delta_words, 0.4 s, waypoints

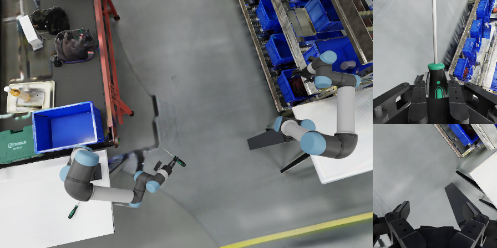R 794 1217 590, 1 100 2, 88 0 -47, 85. L -78 1407 32, 48 64 60, 40 -77 50, 23. Camera 1650, 0 98 21, 100 0 0

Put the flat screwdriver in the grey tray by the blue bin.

R left 110 up 5 away 71 tipaway 7 ccw 9 tipleft 5 L right 1 tipaway 0 close 23
